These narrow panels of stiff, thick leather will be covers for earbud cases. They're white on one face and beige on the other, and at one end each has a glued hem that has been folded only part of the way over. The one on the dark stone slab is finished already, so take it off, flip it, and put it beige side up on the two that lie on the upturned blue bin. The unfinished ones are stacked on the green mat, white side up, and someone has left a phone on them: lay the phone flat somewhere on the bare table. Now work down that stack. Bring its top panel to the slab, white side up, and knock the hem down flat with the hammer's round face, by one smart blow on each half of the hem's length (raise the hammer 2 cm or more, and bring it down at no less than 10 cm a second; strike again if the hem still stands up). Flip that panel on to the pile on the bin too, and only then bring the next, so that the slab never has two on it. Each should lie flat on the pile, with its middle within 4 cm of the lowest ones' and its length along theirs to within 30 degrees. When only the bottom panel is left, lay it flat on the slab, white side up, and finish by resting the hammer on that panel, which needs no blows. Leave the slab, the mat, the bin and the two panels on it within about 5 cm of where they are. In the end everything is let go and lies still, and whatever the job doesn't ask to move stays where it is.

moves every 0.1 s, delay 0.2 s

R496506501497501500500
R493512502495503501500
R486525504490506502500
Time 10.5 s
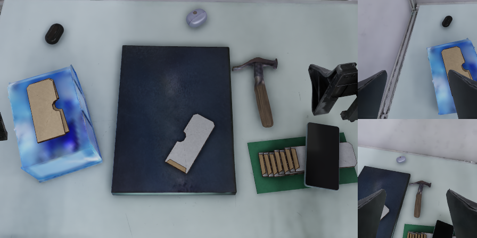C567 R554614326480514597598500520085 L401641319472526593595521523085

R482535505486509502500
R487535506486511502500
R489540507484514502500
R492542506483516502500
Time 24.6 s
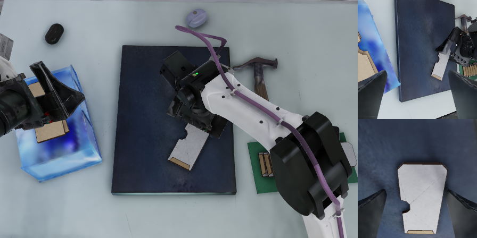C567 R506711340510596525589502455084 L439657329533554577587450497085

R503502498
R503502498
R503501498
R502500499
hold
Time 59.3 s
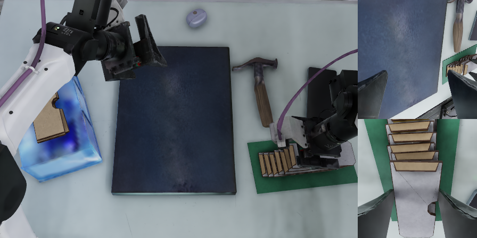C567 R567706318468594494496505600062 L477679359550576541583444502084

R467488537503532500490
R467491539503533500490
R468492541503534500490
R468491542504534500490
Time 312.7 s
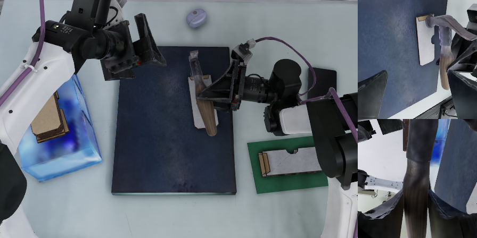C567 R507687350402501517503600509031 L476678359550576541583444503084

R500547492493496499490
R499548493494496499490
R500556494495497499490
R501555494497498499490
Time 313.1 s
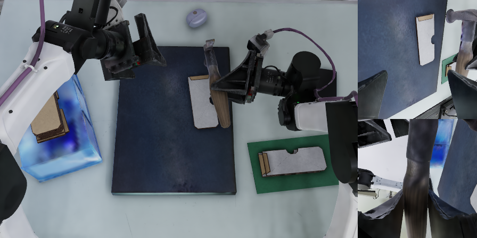C567 R512686352402501519503599510031 L476678359550576541583444503084

R501552494
R501520494
R501486495
R501468496497498499490
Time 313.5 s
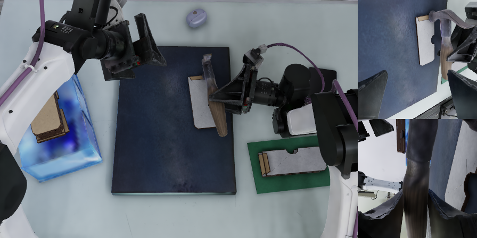C567 R512698351402502519503600507031 L476678359550576541583444503084

R501454496
R505464499500502497490
R509484500499506495490
R516505505498512491490
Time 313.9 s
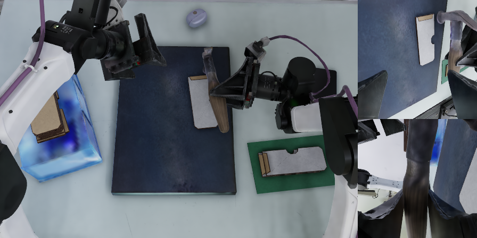C567 R512687351402501519503600509031 L476678359550576541583444503084

R523517509497518487490
R528519512498520482490
R532515515500521479490
R532515515502519476490
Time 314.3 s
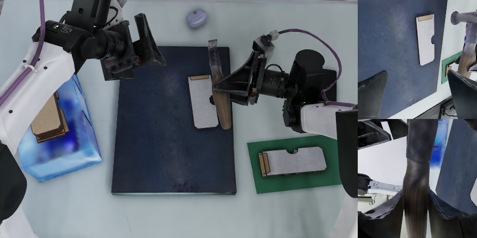C567 R515683352404508527511599509031 L476678359550576541583444503084

R530519512501516474490
R529525511499513472490
R529525511498511471490
R530522512499509470490
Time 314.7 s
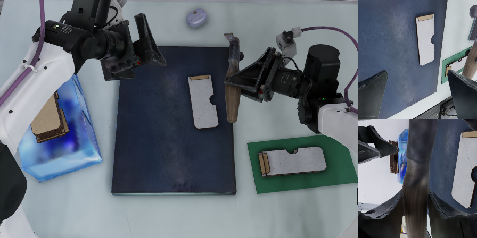C567 R523683355415526546533594508031 L476678359550576541583444503084

R530519511499507470490
R530518510499504470490
R529518509498502469490
R529519508497500469490
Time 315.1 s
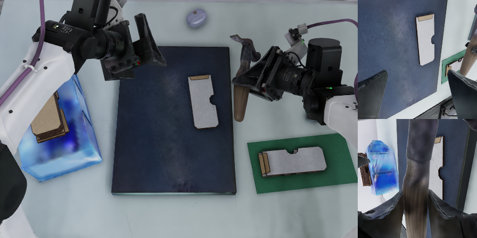C567 R529688359430548552557582502031 L476678359550576541583444503084

R527522507496499469490
R525526505494496469490
R523533504492495469490
R524539503489493469490
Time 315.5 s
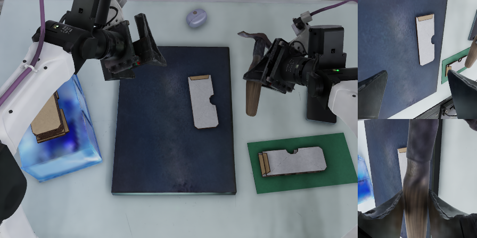C567 R537689362447565555578563500031 L476678359550576541583444503084

R525541501488493469490
R525539500487492470490
R525536500487491470490
R525534501487489471490
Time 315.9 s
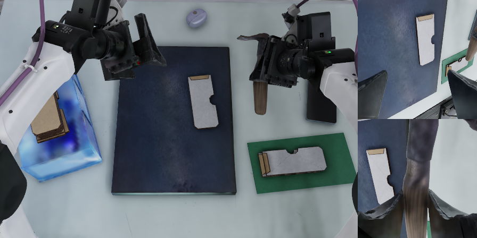C567 R542695365465580549592539501031 L476678359550576541583444503084

R525534501486489471490
R523537498486490475490
R521539495487491478490
R517533492489493484490
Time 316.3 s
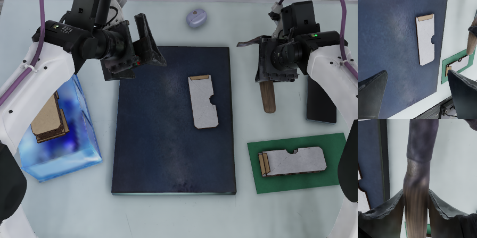C567 R547701368483590541598516507031 L476678359550576541583444503084

R513531492491496489490
R509527495493497493490
R506527497495498495490
R505529497495499497490
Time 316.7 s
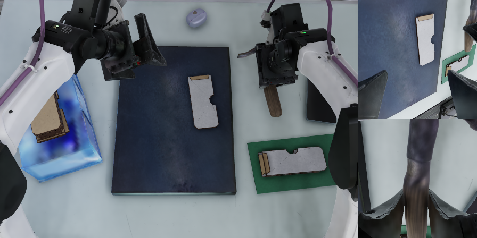C567 R550707367492594534599504512031 L476678359550576541583444503084

R504529497495499497490
R504531495495499497490
R505532493494499497490
R505533492494499497490
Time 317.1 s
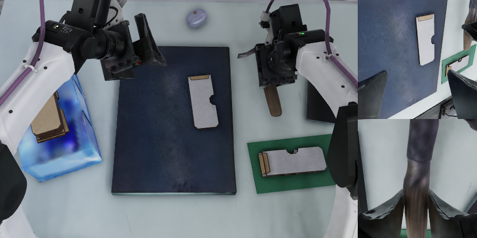C567 R551709368493594535599503512031 L476678359550576541583444503084

R504532493494499497490
R504528493494499497490
R504525494494499497490
R504523493494499497490
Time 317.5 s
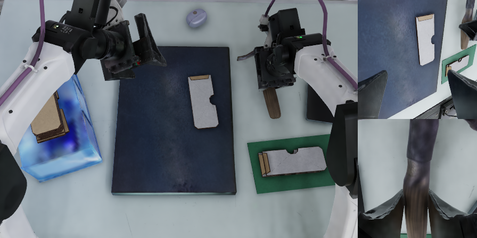C567 R551712368493594534599503513031 L476678359550576541583444503084

R504523493494499497490
R504522492494499497490
R504523492494499497490
R504521492494499497490
R503514493495499498490
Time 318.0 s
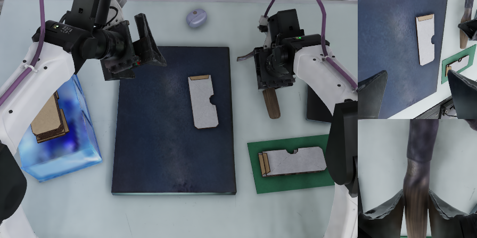C567 R551713368494594534599502513031 L476678359550576541583444503084

R502505496
R501499498
R501500497
R501499498
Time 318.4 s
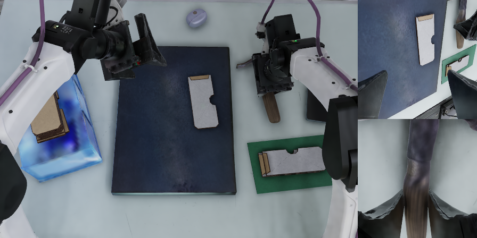C567 R551718366495595530599501514031 L476678359550576541583444503084

R501499498
R501499498
R501499498
R501499498
R501499498
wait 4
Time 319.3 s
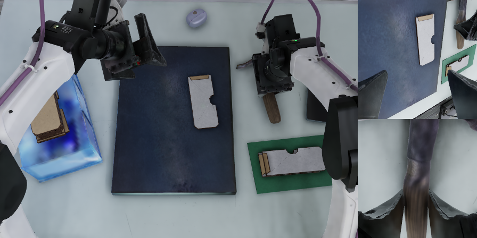C567 R552718366495595529599501514031 L476678359550576541583444503084

hold
R500501500500501500534
R500501500501501500534
R500501501501501500529
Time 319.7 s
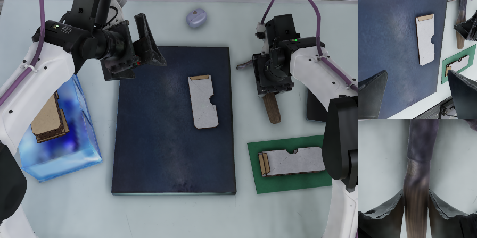C567 R552718366495596529599501514033 L476678359550576541583444503084

hold
R499495501
R499489501
R498475501
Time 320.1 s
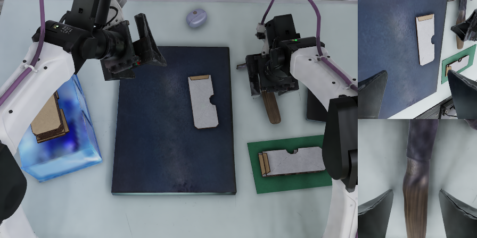C567 R552718366496596529599500514064 L476678359550576541583444503084

R496462501
R482457502501501501519
R470458499501501501519
R457468495500501501514
R451480491
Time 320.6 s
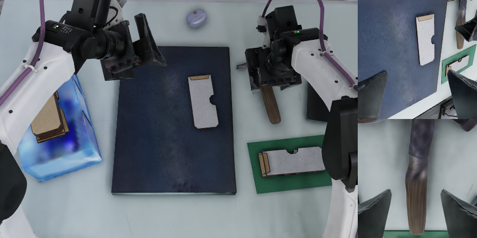C567 R550711367496596529599500514076 L476678359550576541583444503084

R452490491497503500500
R455497493496504500500
R457503494495505499500
R459508492495505499500
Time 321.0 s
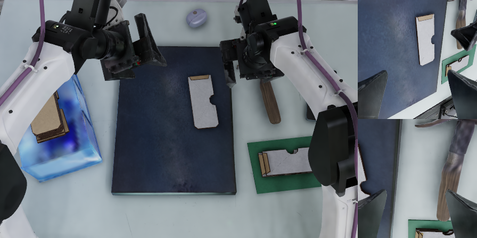C567 R535703367494595531599501516083 L476678359550576541583444503084

R458508491495505499500
R458506492495505499500
R462505494496505499500
R470510494496505498500
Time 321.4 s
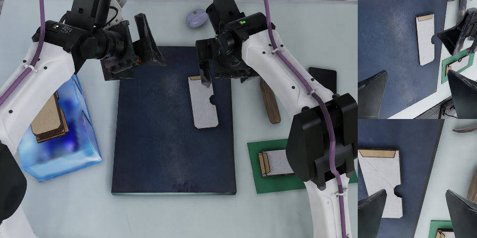C567 R520703367495596529599501515083 L476678359550576541583444503084

R479514491495504498500
R487515492496504498500
R494516494497503498500
R498516496498503498500
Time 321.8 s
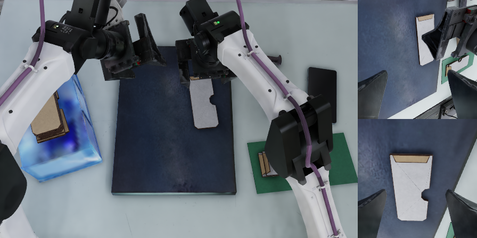C567 R510704366495596528599502513083 L476678359550576541583444503084

R499516498499502499500
R499518498
R499520498
R499518499
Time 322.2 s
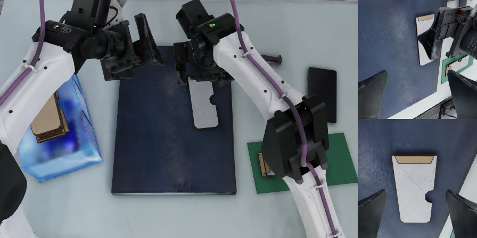C567 R509707366496596527599501512083 L476678359550576541583444503084

R498517499
R499515499
R499513499
R498510499
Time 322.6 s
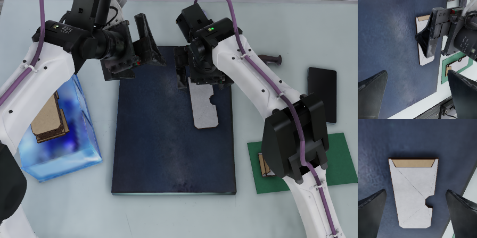C567 R509710365496597526599501512083 L476678359550576541583444503084

R498509499
R499509498
R499508498
R499508498
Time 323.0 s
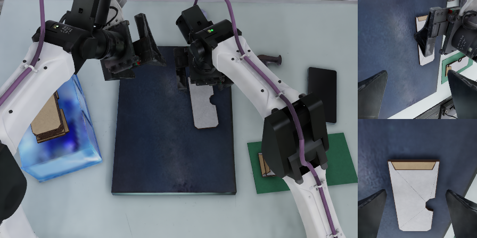C567 R509711366496596526599501512083 L476678359550576541583444503084

R499508497
R500508497
R499506498
R499503499
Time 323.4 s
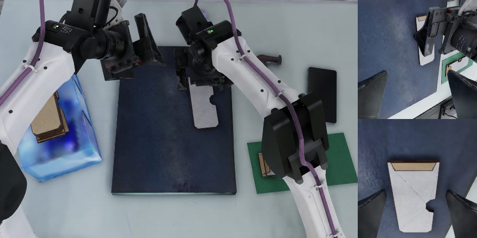C567 R509712366496596526599501511083 L476678359550576541583444503084

R499503500
R499502500
R499502500
R500502499
R500502499
R500502499
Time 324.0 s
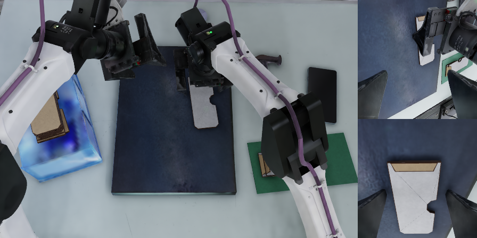C567 R509712365496596526599501510083 L476678359550576541583444503084

R501502499
R500502499
R500502499
R500502499499500499466
R499502499499500499466
R501502499499500499476
R502502499499500500489
R501502499499500500489
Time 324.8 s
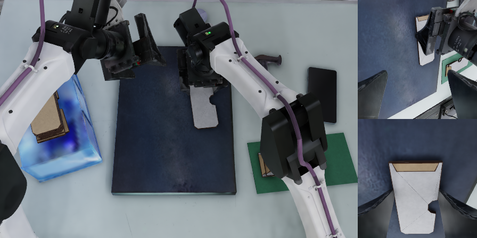C567 R508712365497596527599500511062 L476678359550576541583444503084

R501503499499500500489
R501503499
R501503499
R501497499
R501491499
R500479498499501503490
R499468497499501506490
R497459496499501514490
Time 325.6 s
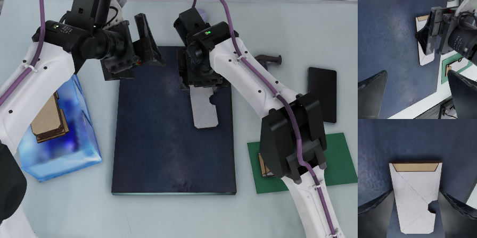C567 R508712365497596526599500511062 L476678359550576541583444503084

R493451496500501521490
R490443498502502528490
R488435497503503532490
R484430499505503534490
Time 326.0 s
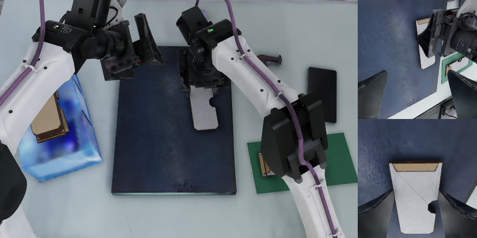C567 R508711363491598520599507510062 L476678359550576541583444503084

R479427503507502536490
R478428503508502536490 L501499498500500497500
R478431502508501537490 L502498496500501495500
R479432501507501537490 L505495491500501488500
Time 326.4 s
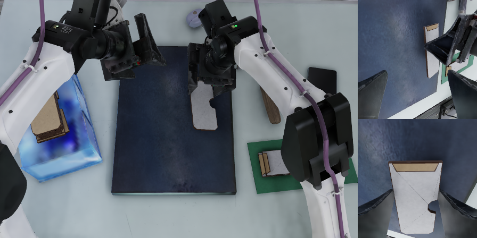C567 R508703360470594517595530504062 L476678359550576541583444503084

R479431502508501537490 L509491486500502482500
R479430503509501537490 L511485484501502477500
R480429502509501538490 L513479486502502473500
R480428501510501538490 L515477487502503471500
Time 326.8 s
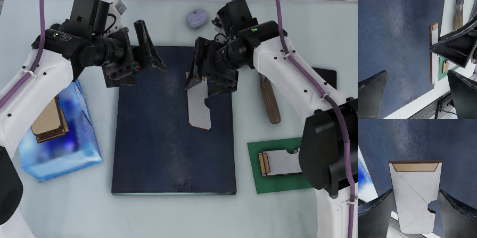C567 R505697358448584517585553498062 L477680355556573538578438504084

R481427501510501538490 L517477487502503470500
R482427501511500538490 L517477486502504470500
R482426501511500538490 L517476485502504470500
R483427501512500538490 L516473485503504470500
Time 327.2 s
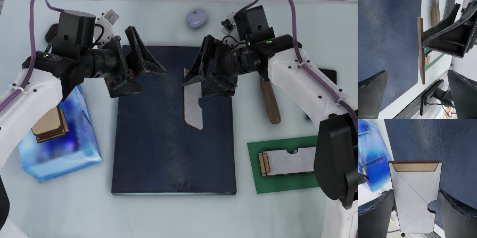C567 R502692357429568520568573491062 L480678350571559538562422505084

R485427500512500538490 L515472485504504469500
R487426499513499537490 L513471486504504470500
R489426499514499535490 L511472487504504472500
R491427499515498530490 L509472490505503477500
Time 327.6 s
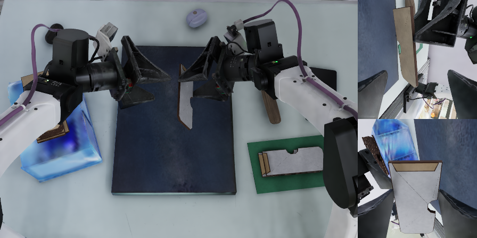C567 R498688356415547524545588486062 L484676345584540536540409507084

R493429498516498527490 L507474491505503480500
R495431497516497524490 L506478491504503483500
R497436495515497522490 L506483490503503484500
R498442494514497520490 L506488490502503486500
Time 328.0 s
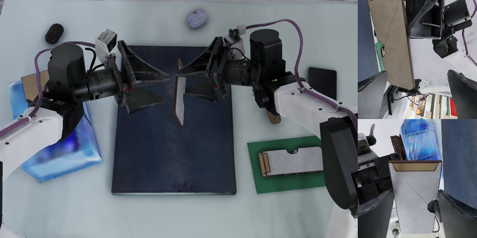C567 R496683357408527528524596484062 L487671343591521536520402506084

R498448493513497518490 L505492491501503487500
R499453492512497517490 L506497492500503489500
R500460493511497513490 L505502493500503492500
R501467494510497509490 L505504494499503495500
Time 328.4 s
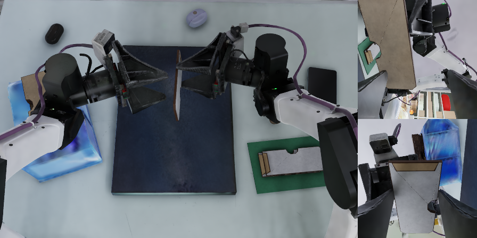C567 R495676357406513531509599488062 L487666341593508537507400503084

R501471494510497506490 L504505495499502497500
R501473494510497505490 L504507496
R501475494509497504490 L504510496
R501476494509497504490 L504511496
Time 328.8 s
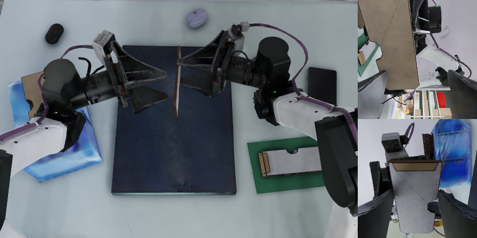C567 R494673357405506531503599489062 L487664341593502536502400502084

R501479494508497503490 L503510497
R502481496507498502490 L502507498
R502484497505499501490 L500502499
R501487498504500501490
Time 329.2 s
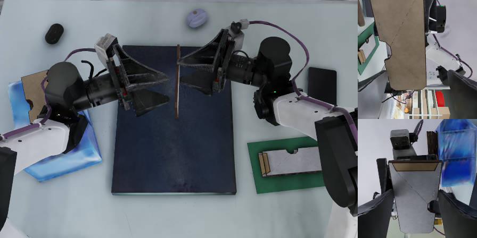C567 R494670356404503529501600493062 L488666340594502535501400504084

R501488499503501501490
R500492500
R501498501
R500502501
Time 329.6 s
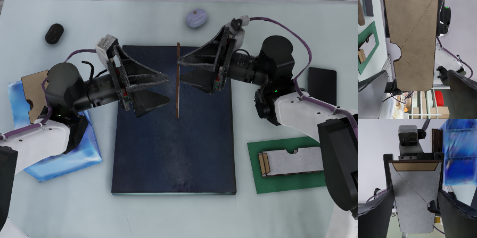C567 R494667355404500528500600497062 L488666340594502535501400504084

R500504501
R500504501
R500504501
R500503502
R500503501
R500503502
R500503502
R500502501
R500502501
hold
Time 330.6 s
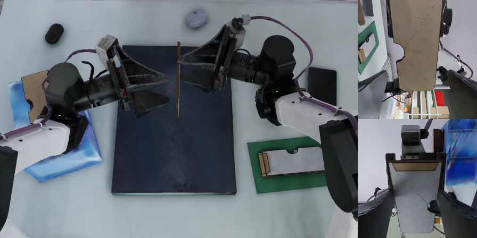C567 R494666355404500529499600497062 L488666340594502535501400504084

R500502501
L505500499
L509500498
L511500497
L512500498
L510500500
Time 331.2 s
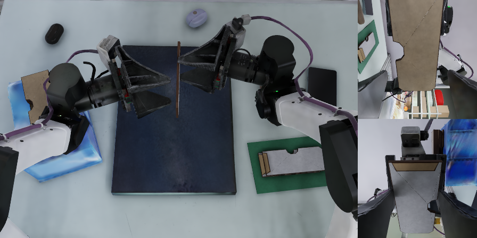C567 R494666355404500529499600497062 L490666338594502533501400504084

L509500502
L509500503
L506500504500497501500
L503500505500497501500
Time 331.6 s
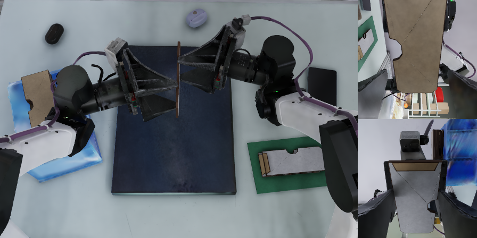C567 R494666355404500529500600497062 L493666336595503531501400504084

L501500506500497500500
L500499506501497500500
L500498506501497500500
L500498505
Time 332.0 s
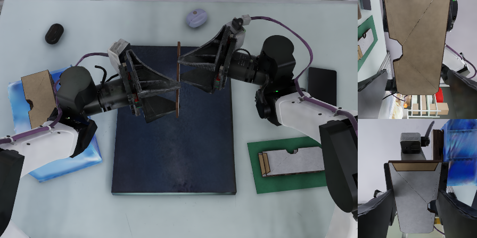C567 R494666355404500529500600497062 L494667336595503532502400505084

L501498504
L501499502501499500488
L501499501501500500488
L501499501501500500482
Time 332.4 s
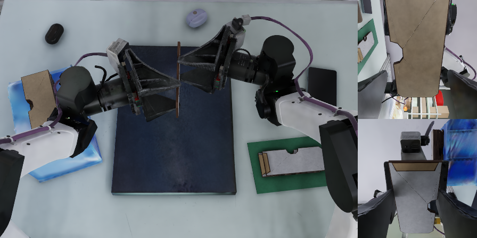C567 R494666355404500529500600497062 L494667337594503534502400505083

L501499500501501500490
L501499500501501500480
L501499500501501500486
L501499500501501500489
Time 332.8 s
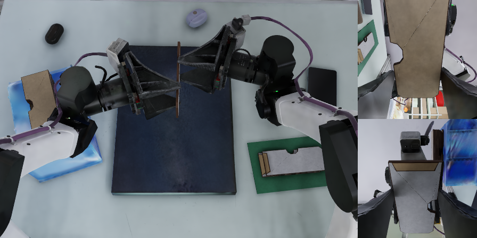C567 R494666355404500529499600497062 L494667337594503534502400504063

L501499500501501500489
L501499501501500500490
L500499501
hold
hold
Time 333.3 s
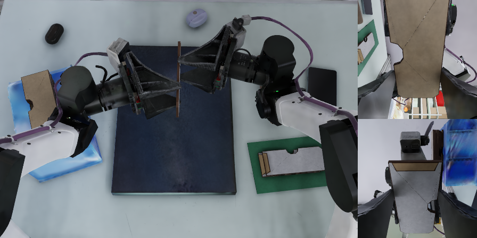C567 R495666355404500529499600497062 L494667338594503534502400504062

R500500500500500500523
R500500500500500500523
R500500500500500500519
hold
R504499500 L496499500
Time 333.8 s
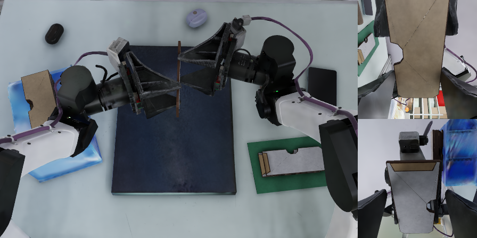C567 R495667355404501529500600496083 L494667338594503534502400503062

R507499500 L493499500
R515499499 L485499500
R523499498 L477499500
R529501495503498498500 L469498498498500503490
R531502490505497496500 L464498495498500507490
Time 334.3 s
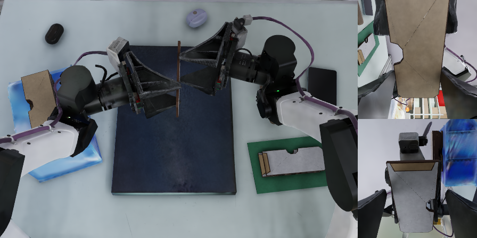C567 R496667356405501530500600496083 L493667338594503534502400503062

R529505481510495491500 L463496490497500514490
R526505475515494487500 L463494486496500519490
R525504470520492483500 L463495486494499523490
R524506469522491481500 L462499486493499526490
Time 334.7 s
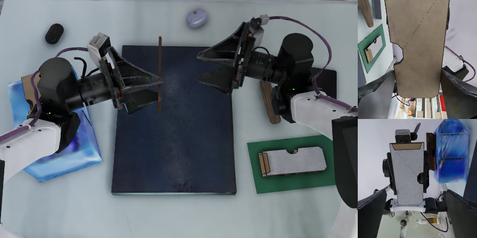C567 R506669357405504531504600498083 L483666340592510538509401504062

R524513468522489479500 L461507485490498528490
R524518469520489478500 L460515483487497529490
R524518470520487478500 L459518482486496529490
R524514470520487478500 L458517480487496529490
